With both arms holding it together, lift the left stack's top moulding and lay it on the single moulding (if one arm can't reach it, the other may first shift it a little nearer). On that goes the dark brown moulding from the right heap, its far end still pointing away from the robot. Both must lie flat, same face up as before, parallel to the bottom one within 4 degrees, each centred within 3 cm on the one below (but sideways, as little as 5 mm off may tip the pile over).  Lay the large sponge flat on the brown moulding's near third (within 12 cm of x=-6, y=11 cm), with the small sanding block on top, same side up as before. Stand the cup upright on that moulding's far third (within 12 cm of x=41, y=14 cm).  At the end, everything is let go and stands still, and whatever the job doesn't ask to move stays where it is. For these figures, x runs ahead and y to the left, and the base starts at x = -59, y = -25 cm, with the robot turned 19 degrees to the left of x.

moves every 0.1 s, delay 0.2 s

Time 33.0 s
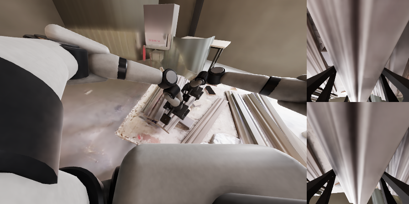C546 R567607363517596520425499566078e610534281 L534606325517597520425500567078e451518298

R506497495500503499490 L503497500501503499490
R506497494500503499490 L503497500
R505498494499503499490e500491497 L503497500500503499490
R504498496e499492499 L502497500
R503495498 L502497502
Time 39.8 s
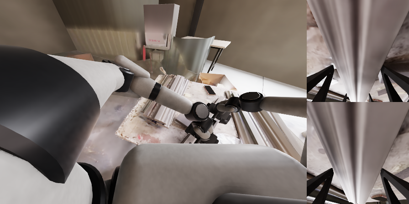C546 R598621329519596518431500573088e618519254 L562621295520596519431500573089e473533306

R500488500 L500488500
R499485499 L500484500
R499485498 L500484500
R497484498 L498485500
R498484498 L498484499
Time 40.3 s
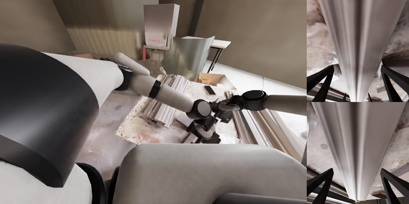C546 R599618330520596519431500573089e618518252 L562617295520596519430500572089e473531306

R498483498 L499484499
R498488498 L499489499
R498494498 L498495499
R498498497 L498498498
R498499497 L498498499
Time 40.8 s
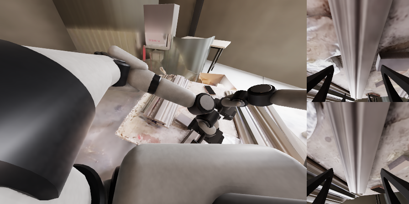C546 R599611330520596519431500573089e618515250 L562611296520596519430500572089e472528305

R498499497 L499498498
R498499498 L499498499
hold
hold
hold
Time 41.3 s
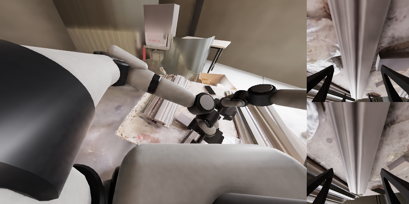C546 R598611329519596518431500573089e617514250 L562611296520596519431500572089e472528305

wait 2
L497500501e497500500
L491501506e491498499
L481501513499498501500e484495497
L470500521499497502500e476491494
L461499525499496502500e469488491
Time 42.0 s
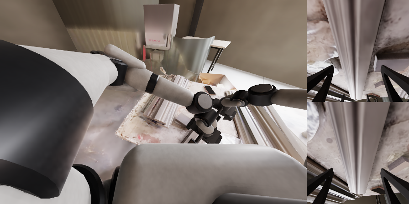C546 R598611329519596518431500573089e617514250 L558611298518597519430499572089e467526304

L453497527500495502500e463485487
L446494528500494503500e460483482
L440492526499493503500e457481476
L436489524499492502500e456480470
L433485519499492502500e456479464
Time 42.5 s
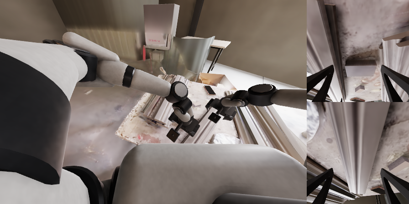C546 R598611329519596518431500573089e617514250 L536609308512598518425497567089e452520298

L432482515499491502500e459478458
L433480509499490501500e463479453
L435479503499490501500e466481449
L438478497499490501500e471483447
L443478493499491500500e477485446
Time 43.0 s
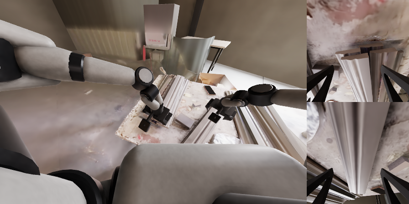C546 R598611329519596518431500573089e617514250 L503601315506599516417496555089e432510279

L449479489499491499500e482488446
L456480487500491499500e487491449
L463482486500492499500e491493454
L471485486499493498500e495495460
L477488488500494498500e497497468
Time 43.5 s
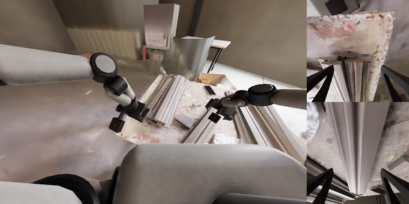C546 R598611329519596518431500573089e617514250 L477590309504599514409498542089e422504253

L484492490500496499500e499499476
L491496494e500499486
L497498499e500500495
hold
hold
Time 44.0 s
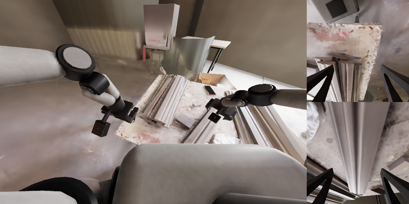C546 R598611329519596518431500573089e617514250 L468585304504599514406499535089e421502240

hold
hold
R500499502501499499500e500500501
R499498507501495499500e500501503
R498497514502489499500e500502507
R498496521502484498500e499504511
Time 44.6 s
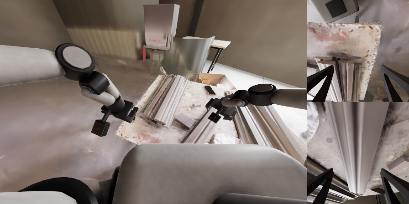C546 R598611329519596518430500572089e617514250 L468585305504599514406499535089e421502240

R501494526502481496500e498504514
R499492527502478496500e497503516
R499491525500477495500e496503517
R501491522499478494500e495502518
R503491519497479494500e494501519
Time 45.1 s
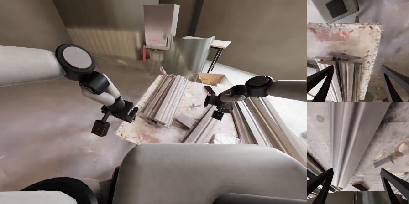C546 R597608338517596524411504546089e617515255 L468585305505599514406499535089e421502240

R506489517496480493500e493500519
R508490513495482493500e493499518
R507491510494485493500e493499516
R508491508495489494500e493499514
R506493506496492496500e495498510
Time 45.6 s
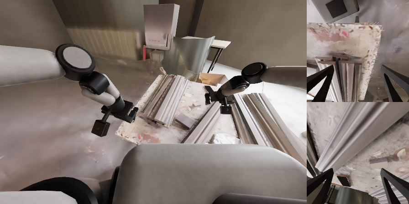C546 R600604344520596522402518511089e614515263 L468585305505599514406499535089e421502240

R505495504498495497500e496499506
R503498503e498500503
R502500502
R502501502
R502501502
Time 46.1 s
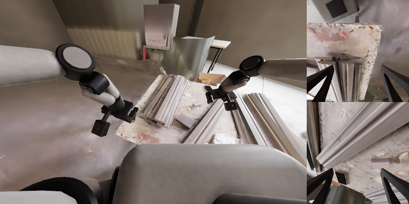C546 R601601346523595520403523500089e612515267 L468585305505599514406499535089e421502240

R502501501
R502501501
hold
hold
hold
hold
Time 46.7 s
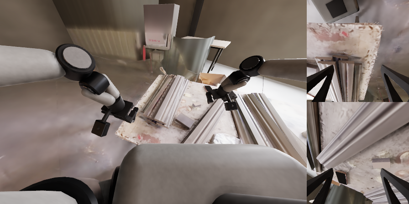C546 R602601346523595520403524500089e612515267 L468585305505599514406499535089e421502240

B501496495
B502491489
B502487484
B501484482
B501483482
B501483482
B501483482
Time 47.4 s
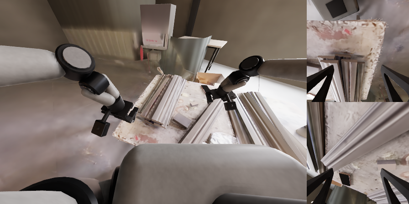C546 R604601346523595520403523501089e613516267 L470586306505599514407499536089e422503242

B501483481
B501483481
B501483481
B501483482
B501483482
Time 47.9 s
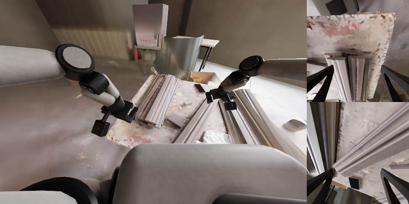C545 R603599347523595520403523502089e611513268 L468584309505599514407499537089e420501245

B501483482
B501483482
B501483481
B501483481
B501483481
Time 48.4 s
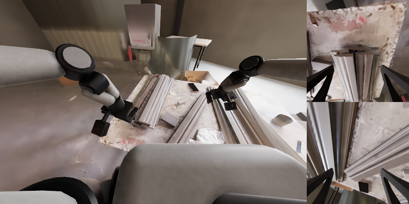C546 R601600346523595520403523501089e611515267 L467585306505599514407499536089e419502242

B501483481
B501483482
B501483482
B501483482
B501483482
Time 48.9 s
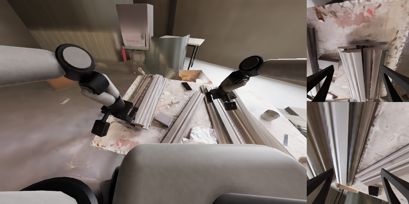C545 R603598350523595520403523500089e613512271 L469583309505599514407499536089e422499245

B501483481
B501483481
B501483482
B501483482
B501483482
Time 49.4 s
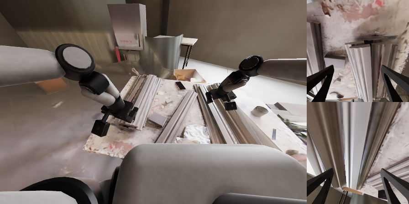C546 R607602345523595520403523501089e616516266 L473587305505599514407499536089e424504241

B501483481
B501483481
B501483481
B501483482
B501488487
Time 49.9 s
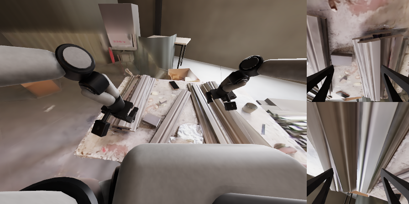C546 R603600348523595520403523501089e612514269 L469585307505599514407499536089e421501243

B501492493
hold
hold
hold
hold
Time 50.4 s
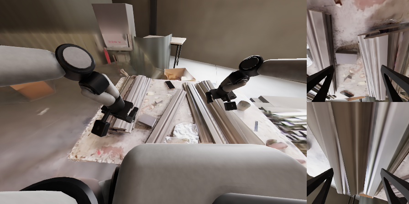C546 R602599348523595520403523500089e612513269 L468583306505599514407499536089e421500242

R502505501500500500495
R505510502500500500495
R507513502
R505515501
R503512502
R503510503
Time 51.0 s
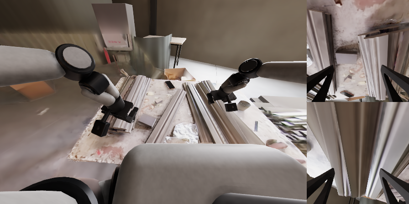C546 R605602348524595520403524500084e612514269 L468583306505599514407499535089e421500242

R503509502
R502509502
R502508502
R501506502
R500505501
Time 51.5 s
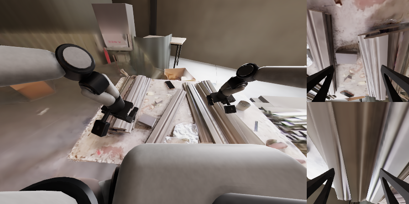C546 R607606348524595520403524500084e612516270 L468583306505599514407499535089e421500242

R500506502
R500507501
R500506501
R500506501
R500506501
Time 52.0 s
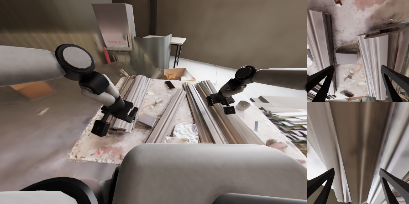C546 R607608348524595520403524500084e613518271 L468583306505599514407499535089e421500242

R500506501
R500506501
R500506501
R501506501
R500505501
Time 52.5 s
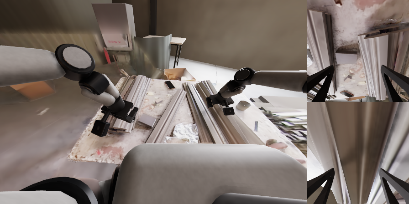C546 R608611349524595520403524500084e613519271 L468583306505599514407499535089e421500242

R498504501
R495503501
R495503500
R496502500
R498502500
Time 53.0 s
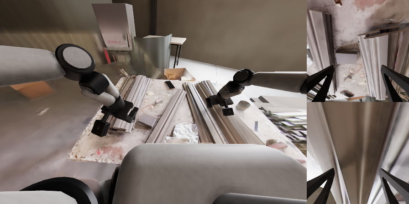C546 R608612349524595520403524500084e613519272 L468583306505599514407499535089e421500242

R498502500
R498502500
R497502500
R498501500
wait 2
R497501500
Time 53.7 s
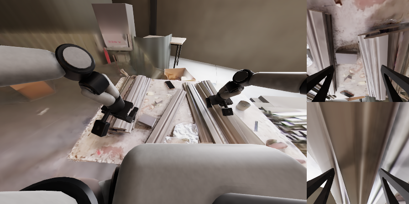C546 R608612349524595520403524500084e613519272 L468583306505599514407499535089e421500242

R494502500
R495504500
R497506499
R500508498
R501508499
R501507499
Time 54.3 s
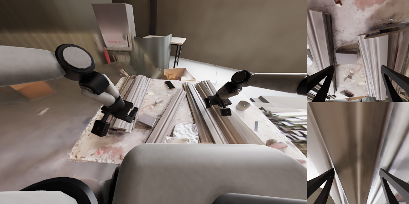C546 R606613349524595520403524501084e612520272 L468583306505599514407499535089e421500242

R500506499
R500506498499498500491
R500506498499498500491
R502506497499499499495
R501504497
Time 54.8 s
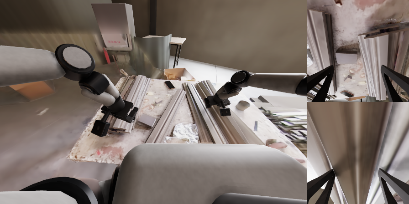C546 R606614350523595521403523500077e612520273 L468583306505599514407499535089e421500242

R501504497
R501504497
R501504497
R501504497
R501504497499500500485
R501504497499500500485
R500503497499500500486
R500503497499500500486
R500503498499500500486
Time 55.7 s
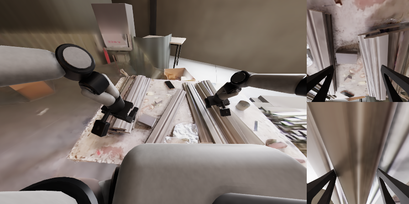C546 R606614350523595521403523500074e612521273 L468583306505599514407499535089e421500242

R500503498
R500503498
R499497498
R497491498
R498488498
R498483500500500501490
R496480501501499503490
R496476504502500504490
R498473507502500508490
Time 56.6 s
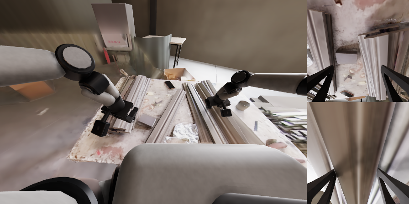C546 R606614347523596518403523499074e612520272 L468583306505599514407499535089e421500242

R500471510503500510490
R503470511504501510490
R509472509503502509490
R508474508503501509490
R506477508503501507490
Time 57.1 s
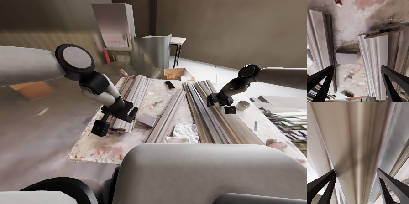C546 R603607346507598516400507498074e613518270 L468583306505599514407499536089e421500242

R504483507503501504490
R503487506503501501490
R503488507503501500490
R502487508503501500490
R502487508503500500490
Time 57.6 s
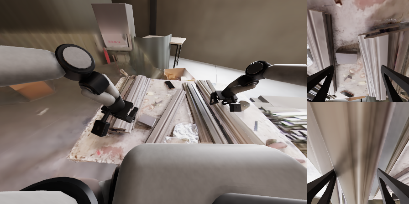C546 R605603346499599516400499499074e614517269 L468583306505599514407499536089e421500242

R502487508503500500490
R502489507
R502494504
R501498501
hold
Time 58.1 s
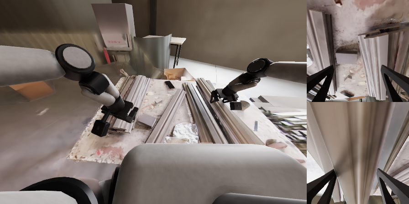C546 R605601348499598518400499499074e614516269 L468583306505599514407499536089e421500242

hold
R494499499500501500490
R488499499500502500490
R485500498500503500490
R481500498500502500490
R485500499
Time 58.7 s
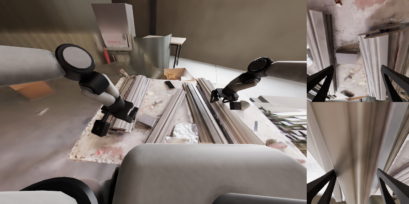C546 R604600348500598518400499502074e613515268 L468583306505599514407499536089e421500242

R486500500501502500490
R483501499
R479501497499502501490
R482500497
R482500499500502500490
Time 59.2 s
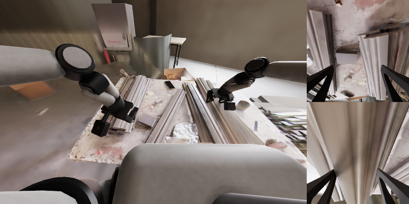C546 R597600347500598518400499507074e613514268 L468583306505599514407499536089e421500242

R479501498500502500490
R482501498500502500490
R482501498500502501490
R482501498
R480501497499502500490
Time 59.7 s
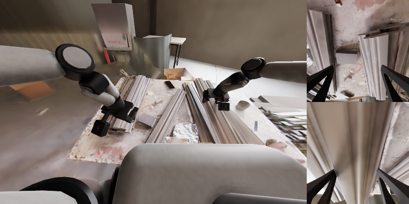C546 R591600347502598519401500511074e613513268 L468583306505599514407499536089e421500242

R479501496
R479501497500502500490
R480501497500503500490
R483502497
R482502497499501501490
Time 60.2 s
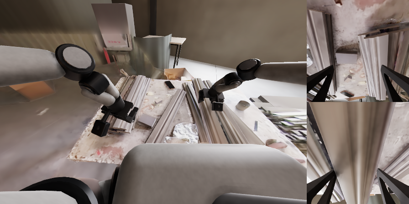C546 R584600346503598519401500516074e612513268 L468583306505599514407499536089e421500242

R481502496499502501490
R480502495499502500490
R480502495499502500490
R480502496
R480502496499502500490
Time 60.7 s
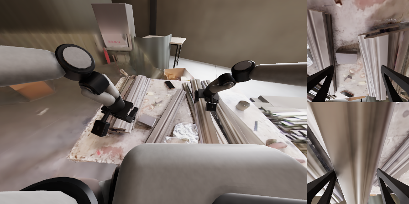C546 R576600345504598519402500521074e611513269 L468583306505599514407499536089e421500242

R482502496
R482503495499501501490
R481504495499502500490
R480504494498502500490
R479503494498502501490
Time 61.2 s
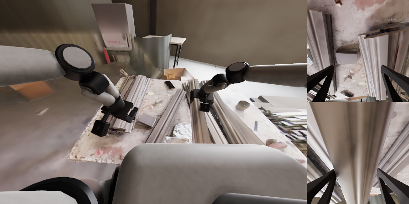C546 R570601345504598519403500525074e611513270 L468583306505599514407499536089e421500242

R480503495499502500490
R481503494499502500490
R481503494
R482503494499501500490
R482504494499502500490
